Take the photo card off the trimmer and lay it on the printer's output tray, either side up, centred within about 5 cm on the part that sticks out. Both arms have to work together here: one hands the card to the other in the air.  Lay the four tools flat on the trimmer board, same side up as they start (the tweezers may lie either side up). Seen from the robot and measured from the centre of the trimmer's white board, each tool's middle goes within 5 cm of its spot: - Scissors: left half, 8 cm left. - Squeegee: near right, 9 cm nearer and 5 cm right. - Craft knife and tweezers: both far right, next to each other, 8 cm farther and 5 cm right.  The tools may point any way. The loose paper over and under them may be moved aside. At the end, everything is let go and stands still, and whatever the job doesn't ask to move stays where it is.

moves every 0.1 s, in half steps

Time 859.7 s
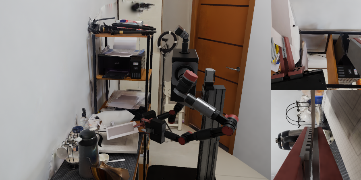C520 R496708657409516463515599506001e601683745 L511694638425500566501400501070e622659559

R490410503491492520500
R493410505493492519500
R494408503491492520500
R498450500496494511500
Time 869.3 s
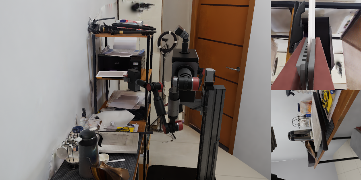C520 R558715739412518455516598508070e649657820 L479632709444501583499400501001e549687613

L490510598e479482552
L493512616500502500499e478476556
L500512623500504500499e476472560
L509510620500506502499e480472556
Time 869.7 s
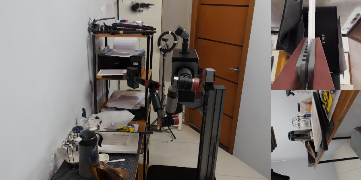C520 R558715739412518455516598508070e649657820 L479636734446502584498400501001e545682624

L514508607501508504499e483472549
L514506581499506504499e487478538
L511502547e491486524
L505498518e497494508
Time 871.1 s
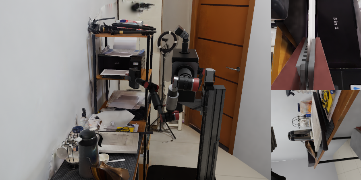C520 R558715739412518455516598508070e649657820 L482644752449501586501400502001e547680632

L501526506
L501514504502500500540
L500502500502500500540
L500500500500500498540
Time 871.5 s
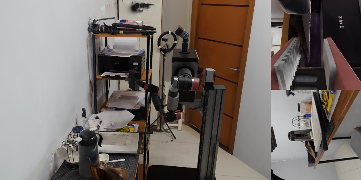C520 R558715739412518455516598508070e649657820 L482646752450500586501400501028e550680633

L500500500500500500537
L500500500500500500525
L500502500500500500513
hold
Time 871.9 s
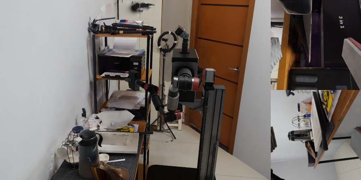C520 R558715739412518455516598508070e649657820 L482646752450500586501400501059e550680632

hold
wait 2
L509496493500502500500
L518492485500504500500
L522492485500504500500
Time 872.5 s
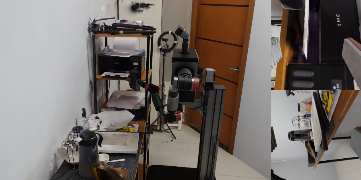C520 R558715739412518455516598508070e649657820 L484645750451500587500400500059e550681630

L520494485500504500500
L520494485500506500500
L522494485e513506492
L516494487498504500500e525506502
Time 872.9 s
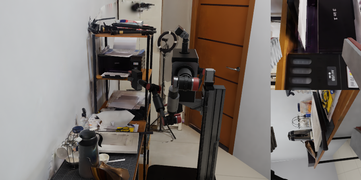C520 R558715739412518455516598508070e649657820 L489643747454500589501400501059e550683627

L530478483500506498495
L545456473502506498495
L548450471500508500492
L548452471500508500493
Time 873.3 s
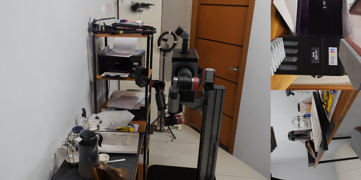C520 R558715739412518455516598508070e649657820 L498634741459500591500400500052e551683626

L528472484e517500508
L506496497e520500509
hold
hold
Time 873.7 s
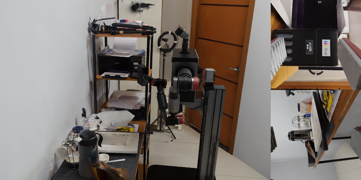C520 R558715739412518455516598508070e649657820 L500632740460500592500400500050e552683627

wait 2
L499512504494500503500e496498501
L495546519482500505500e488496504
L489592532466500505500e479492507
L481634535451500509500e471488510
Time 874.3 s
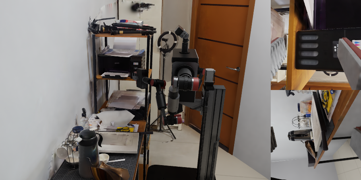C520 R558715739412518455516598508070e649657820 L499648745460517590504402520050e549682628

L470664527439502511500e463484511
L460686506431502512500e460480514
L450694479425500513500e458478514
L444690450421500512500e456474517
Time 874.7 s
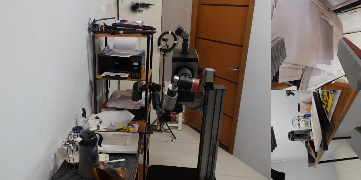C520 R558715739412518455516598508070e649657820 L489689744457558569512428568050e541678631

L440674422421500510500e456472517
L439652400424498507500e458472516
L441624387430498504500e462472514
L447594386437498501500e468474513
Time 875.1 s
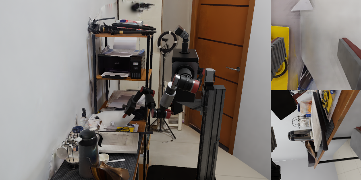C520 R558715739412518455516598508070e649657820 L476721721453584527514477596050e533672634

L457566397447498500500e473476512
L470540419462498500500e481482509
L483520454480498501500e490490503
L494506485492500501500e496496501
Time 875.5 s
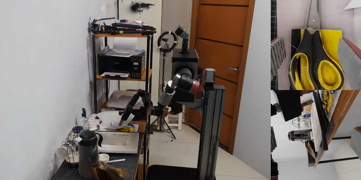C520 R558715739412518455516598508070e649657820 L471729707453588506512500599050e529669636

hold
hold
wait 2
L496512501
L492522501
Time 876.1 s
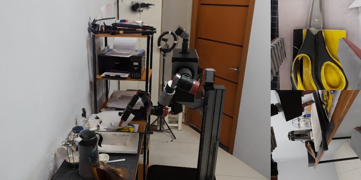C520 R558715739412518455516598508070e649657820 L470731706453588504513502599050e529669636

L492524503502498498500
L494520503e529506516
L492520503e533508519
L492524503
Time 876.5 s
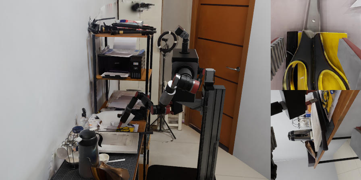C520 R558715739412518455516598508070e649657820 L469736708454589505512501599050e532669639

L488522502
L488524502
L486524502
L486520502e506492515
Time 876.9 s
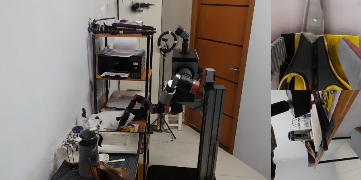C520 R558715739412518455516598508070e649657820 L466741707454589505512501599050e532668640

L492510501500500500460e510498511
L499500504500500500460
L502500500500500500461
L500500500500500500467
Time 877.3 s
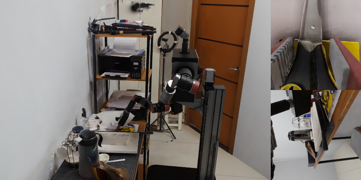C520 R558715739412518455516598508070e649657820 L465742708454589505512501599034e532667641

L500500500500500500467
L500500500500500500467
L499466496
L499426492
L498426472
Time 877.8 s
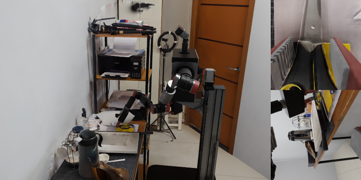C520 R558715739412518455516598508070e649657820 L465731707454588506512500599029e533669639

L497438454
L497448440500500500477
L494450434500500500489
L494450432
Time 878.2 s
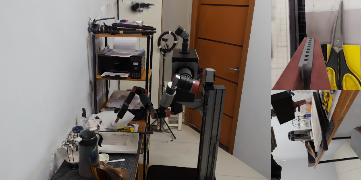C520 R558715739412518455516598508070e649657820 L464719694453588506513500599000e533674632

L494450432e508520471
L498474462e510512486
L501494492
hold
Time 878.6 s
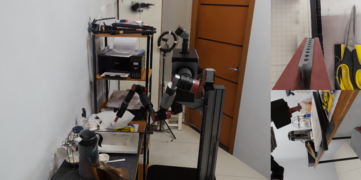C520 R558715739412518455516598508070e649657820 L463714687454589505512501599000e534676628

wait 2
L505506509500502500517
L509512519500502500517
L511514521500500500511
L513512522
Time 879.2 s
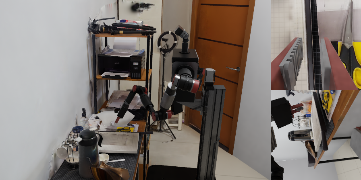C520 R558715739412518455516598508070e649657820 L465717690454589505513501599017e535676630

L513512522
L511512521e519500517
L508508513e518500514
L510508515500502500518
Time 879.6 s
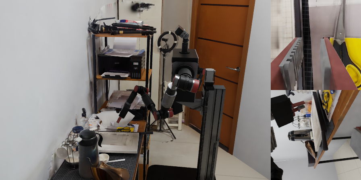C520 R558715739412518455516598508070e649657820 L468719694454589505513501599021e537675633

L511512519500502500518
L511514521500500500509
L511512521
L509512519
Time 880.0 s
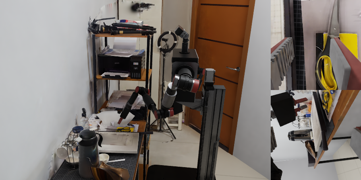C520 R558715739412518455516598508070e649657820 L470722698454589505513501599035e539675635

L509510517
L508508515
L508508515
L508508513
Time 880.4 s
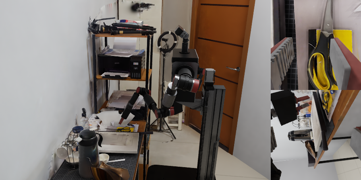C520 R558715739412518455516598508070e649657820 L472724701454589505513501599035e540674636

L503504508
L501504506500502502514e511500506
L503508508500502502514e513500506
L505510507500500500506
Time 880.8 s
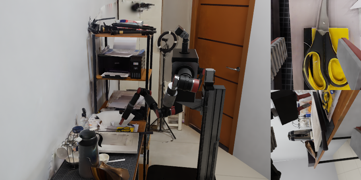C520 R558715739412518455516598508070e649657820 L473725703453588506515501599049e541674638

L501508508
L501506506
L501504506
L501506506
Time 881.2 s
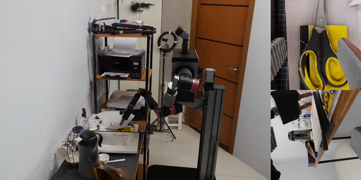C520 R558715739412518455516598508070e649657820 L473727704454588506515501599049e541674638

L503504504
L501504504
L501504504
L501502504
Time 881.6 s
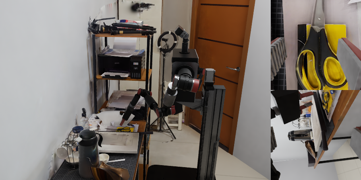C520 R558715739412518455516598508070e649657820 L473728705454588506514501599049e541673639

L501502504
L500504502
L500504502
L501502504
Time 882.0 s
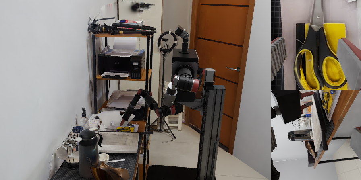C520 R558715739412518455516598508070e649657820 L474729705454589506514501599049e542673639

L501502504
L501504504
L502504502
L500502502
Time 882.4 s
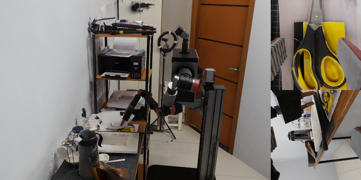C520 R558715739412518455516598508070e649657820 L474730706454589505514501599049e542673639

L501502504
hold
hold
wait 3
L492510501
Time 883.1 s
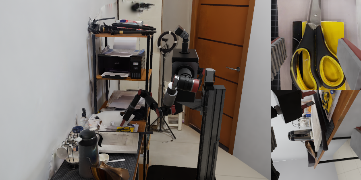C520 R558715739412518455516598508070e649657820 L474730706454588506514501599049e541673640

L486520502
L484522504
L484522504
L486516504
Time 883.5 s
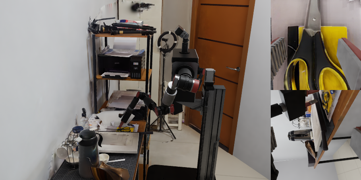C520 R558715739412518455516598508070e649657820 L471735707453588505514502599049e539671640

L488518502
L488522502
L488524502
L486522502
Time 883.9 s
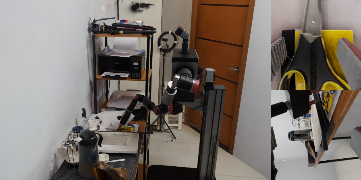C520 R558715739412518455516598508070e649657820 L468740708453588505514502599049e537670641

L486522502
L488522502
L494510503500502500460
L498500502500502500460
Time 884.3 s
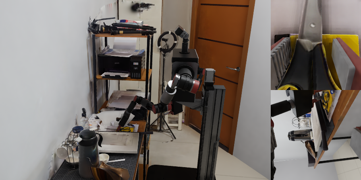C520 R558715739412518455516598508070e649657820 L466743708453588506515501599038e536668642

L500500500500500500461
L500500500500500500464
L500500500500500500464
L500500500500500500464
L499464496
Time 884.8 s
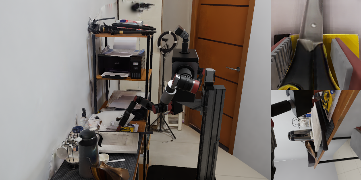C520 R558715739412518455516598508070e649657820 L466742708454588506515501599037e536669641

L499426492
L498428474
L498438456e495522464
L497448440e494526456
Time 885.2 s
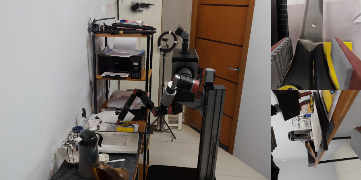C520 R558715739412518455516598508070e649657820 L465726701453588507515500599037e536672636

L494450434
L494450432
L494450430
L498474460
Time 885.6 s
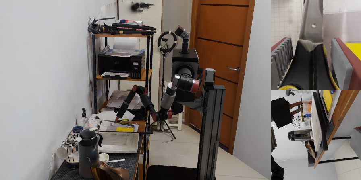C520 R558715739412518455516598508070e649657820 L464715688453588506515501599036e535676629

L501496492
hold
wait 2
L499512478500498498490e502508486
L492542420501496494490e512530442
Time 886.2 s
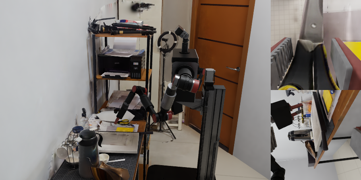C520 R558715739412518455516598508070e649657820 L464717683454589507514500599036e536678624

L486564352503496492490e524548389
L488562308e535550355
L489538300498498502490e542538348
L493512329497500507490e539520369
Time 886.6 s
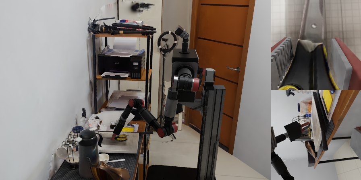C520 R558715739412518455516598508070e649657820 L461727644455589506513500599036e542687598

L497498393497502507490e526506417
L500500458e511502468
L501500494
hold
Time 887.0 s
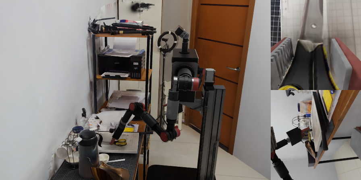C520 R558715739412518455516598508070e649657820 L460727634454588505513501599036e545688588

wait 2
L500512500
L500524500
L500528500
L500528500
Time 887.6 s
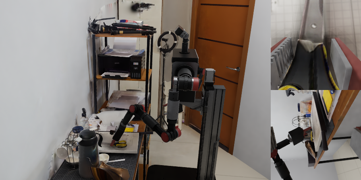C520 R558715739412518455516598508070e649657820 L461731636454588506514501599036e547688588

L500520498
L500506498500500500515
L500500500500500500515
L500500500500500500512
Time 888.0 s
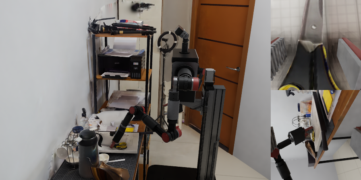C520 R558715739412518455516598508070e649657820 L461733635454589506514501599050e548688588

hold
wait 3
L517468506500502502500
L533438507501504506500
L545426528504512514500
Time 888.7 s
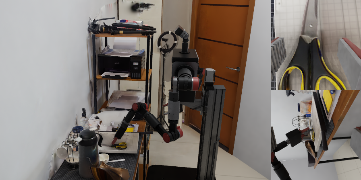C520 R558715739412518455516598508070e649657820 L465724638450586509517500599050e550689587

L551420547505520519500
L550424551507520521500
L546430550507520521500
L545432548505520521500
